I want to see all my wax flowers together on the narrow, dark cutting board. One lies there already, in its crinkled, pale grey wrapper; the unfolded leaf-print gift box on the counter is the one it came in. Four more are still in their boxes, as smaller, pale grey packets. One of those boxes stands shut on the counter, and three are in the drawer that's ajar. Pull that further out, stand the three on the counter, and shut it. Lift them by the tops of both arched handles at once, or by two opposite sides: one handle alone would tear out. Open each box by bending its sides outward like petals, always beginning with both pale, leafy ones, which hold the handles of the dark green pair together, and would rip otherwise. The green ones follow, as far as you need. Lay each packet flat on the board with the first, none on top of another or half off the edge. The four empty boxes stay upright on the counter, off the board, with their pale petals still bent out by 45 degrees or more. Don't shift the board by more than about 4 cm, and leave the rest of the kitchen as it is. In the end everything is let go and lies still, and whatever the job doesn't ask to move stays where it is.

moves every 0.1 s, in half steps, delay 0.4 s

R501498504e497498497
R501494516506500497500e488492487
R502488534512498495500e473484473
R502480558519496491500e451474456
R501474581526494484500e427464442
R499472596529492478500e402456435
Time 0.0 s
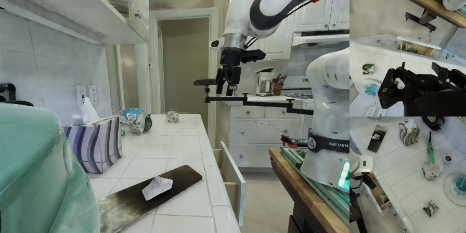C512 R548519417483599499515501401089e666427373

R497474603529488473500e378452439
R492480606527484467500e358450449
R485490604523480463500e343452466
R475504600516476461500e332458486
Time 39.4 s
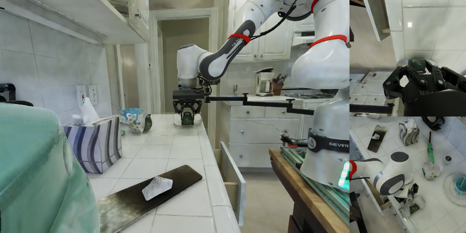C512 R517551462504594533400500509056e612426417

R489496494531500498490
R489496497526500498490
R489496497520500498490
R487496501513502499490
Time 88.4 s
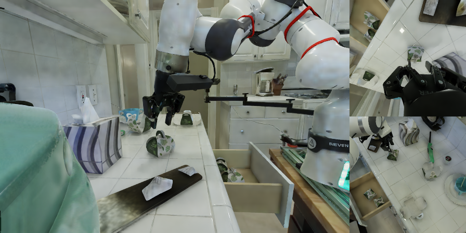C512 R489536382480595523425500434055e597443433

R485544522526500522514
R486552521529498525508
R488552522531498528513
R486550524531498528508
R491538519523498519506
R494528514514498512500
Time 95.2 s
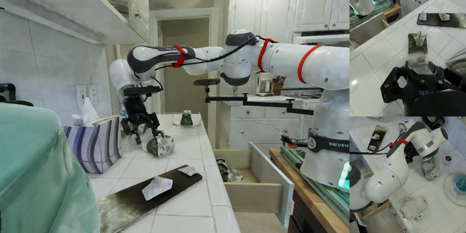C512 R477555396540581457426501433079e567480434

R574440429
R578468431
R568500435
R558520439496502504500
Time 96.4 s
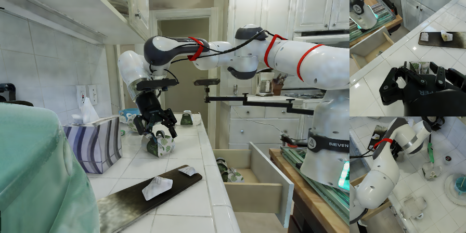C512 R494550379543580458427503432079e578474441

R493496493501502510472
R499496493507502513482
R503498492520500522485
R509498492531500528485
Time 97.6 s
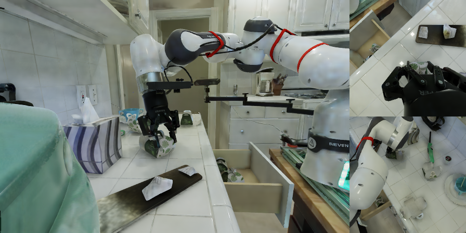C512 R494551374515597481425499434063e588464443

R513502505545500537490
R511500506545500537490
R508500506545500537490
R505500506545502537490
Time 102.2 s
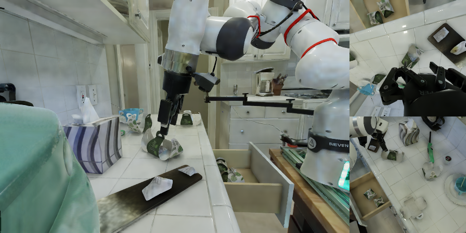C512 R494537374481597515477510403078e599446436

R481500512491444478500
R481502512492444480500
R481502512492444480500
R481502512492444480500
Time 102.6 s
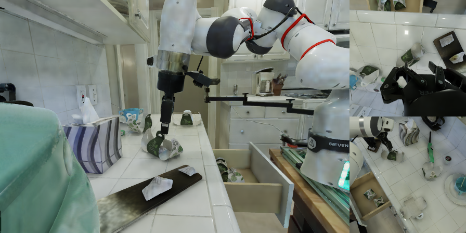C512 R492538376486598510505511401073e597450439

R487502509492460483500
R488500508492464483500
R490502510494462484500
R490500510492464486500
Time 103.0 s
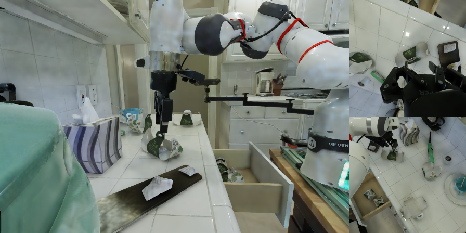C512 R488538378492599507535509407073e592455440

R490502512492462486500
R490502512492460483500
R491504511492464483500
R494502508493474487500
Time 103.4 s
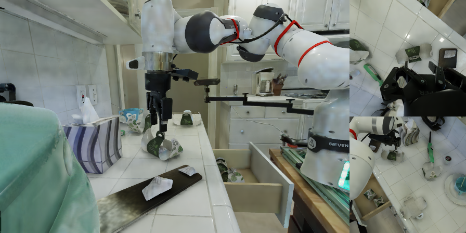C512 R486538379496600506550507414073e589457440

R498502504492486491500
R501502504493492493500
R504502504493496493500
R505504506493496493500
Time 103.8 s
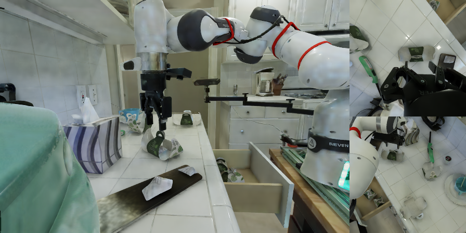C512 R485538381500600506564504423073e587459439

R504504504493496493500
R504504504493498495500
hold
hold
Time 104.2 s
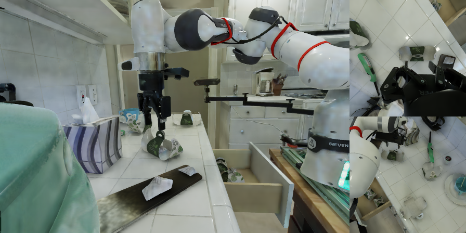C512 R484538381501600506566503425073e585459439

hold
hold
hold
hold
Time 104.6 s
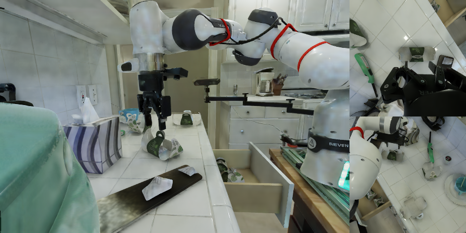C512 R485538381504600503566500425073e585460440

hold
R511510509503498500500
R521522516504498499500
R529534522506498497500
R533542527506496497500
R534544528506496497500
R531544528506494500500
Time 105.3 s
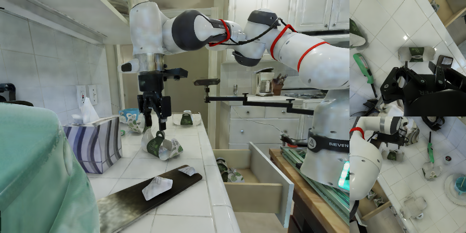C512 R485539381504600503567499425073e586461440

R520540522506496503500
R509536513504496504500
R501528504503498506500
R496520498501498507500
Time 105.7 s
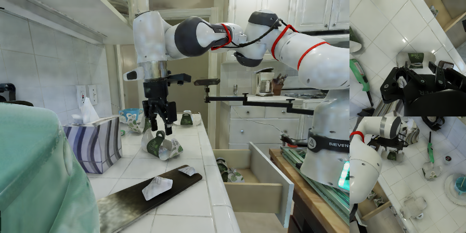C512 R491545385509600504567497426073e588462442

R492514497501498507500
R492510497501498510500
R489508497501498510500
R489508497500498508500
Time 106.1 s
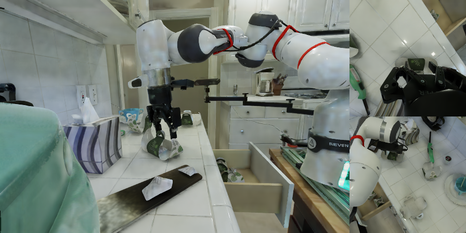C512 R493549387510599505568497426073e589462443

R490506498500498508465
R493506498501500507465
R500504500495500510469
R504500502491502511479
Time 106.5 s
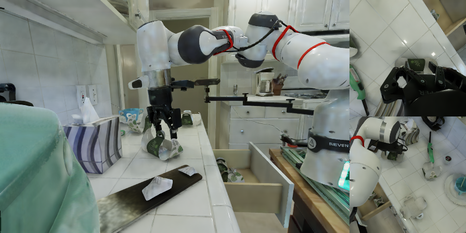C512 R493549387509599506568498427073e589462443

R508500506481502520484
R512498510473502527484
R518500511468500533484
R521500511465498535490
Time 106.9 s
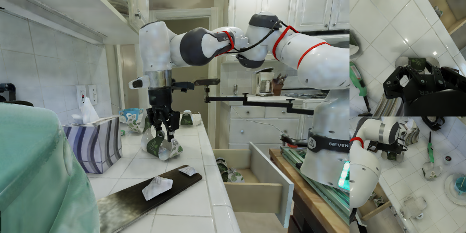C512 R492549387504600504569500427054e593464445

R522502509463498537490
R521502505462498538490
R518502502462498538490
R516502499462498535490
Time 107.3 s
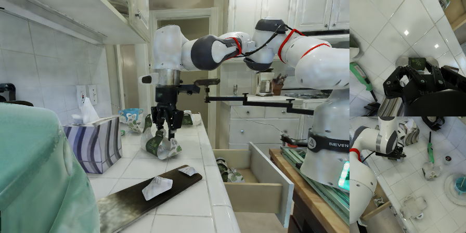C512 R493549389490599492568501427054e604468450

R512500495472498526490
R509502495472498526490e571554503
R506502495472498529490e568544497
R504502502479498522490
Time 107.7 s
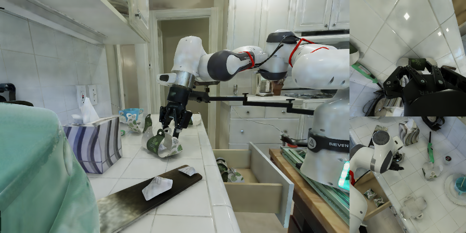C512 R495550391471592475568501426054e622479455

R507504507482498519490
R505502506484498518490
R503502503485498516490e528504495
R501502501488498514490e520490495
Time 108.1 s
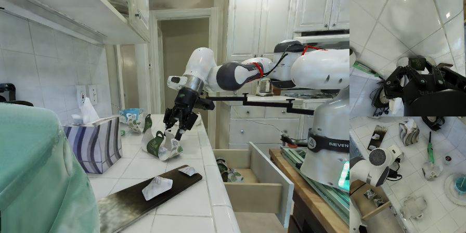C512 R497550391459583462568500426054e633487456

R501502501493498507490
R503502503
R503500503
R504500504
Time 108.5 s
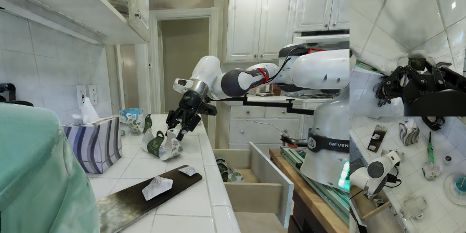C512 R497550391452576456568500427054e639491456

R504502504
R503502506
R503502506
R501502504
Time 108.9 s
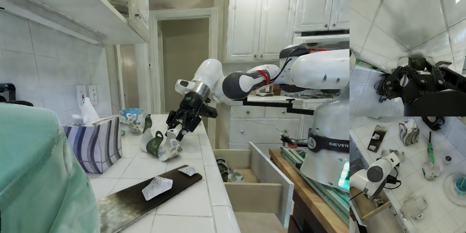C512 R497550391451574454568500427054e640491455

hold
hold
hold
R497498497
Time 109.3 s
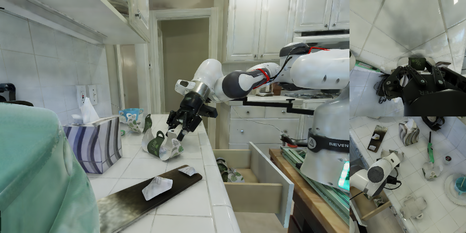C512 R498550392452575454569499427054e640489455

R497498497
R497498497499500501515
R497498497499500501515
R495490494499500501515e492484500
R490480493499500501507e489476500
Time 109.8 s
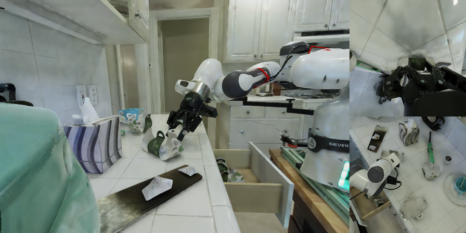C512 R498550392452575454568500427054e640488455

R477468481
R464460470
R448468456
R431478446
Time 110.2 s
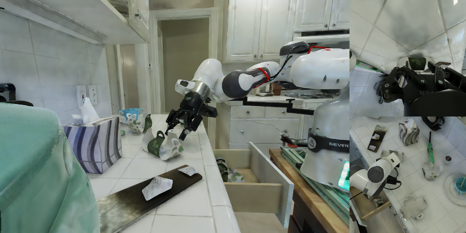C512 R497549391451574453569499427069e638487455

R439492458
R445512470
R451528483503506500500
R465538497503508500500
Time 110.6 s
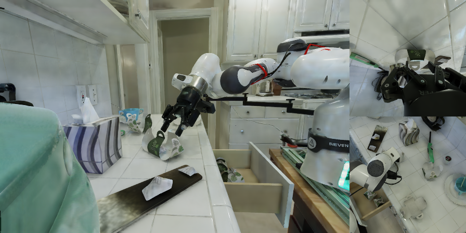C512 R493544384452574452570500429069e633485456

R474544505503508500500
R483536511501508501500
R487526512501506501500
R490518512500506500500
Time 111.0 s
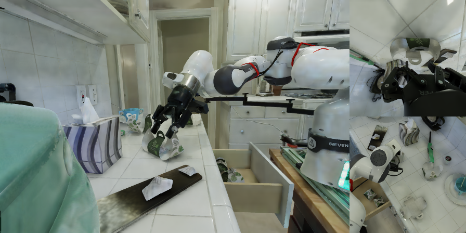C512 R486544378453574452571499429069e623483456

R491514511500506500500
R493514510500506500469
R493514510500506500469
R493512507506504495472
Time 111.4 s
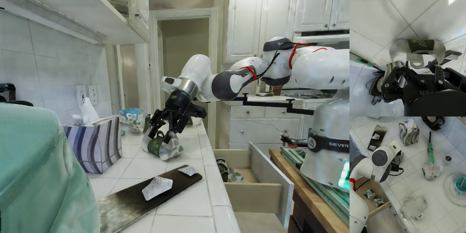C512 R485547378452574453570500429069e620483457

R493508501510502490482
R492506497521502478486
R490506495531502469486
R490506495538500462486
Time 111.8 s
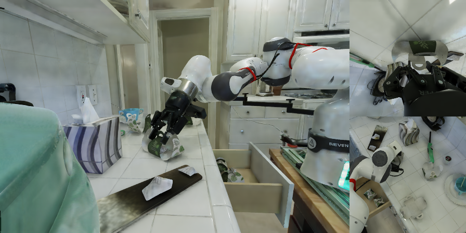C512 R484548378452574454569500427053e618482456

R490506495540500458490
R492506497541500456490
R493506501541502456490
R494508503541502456490
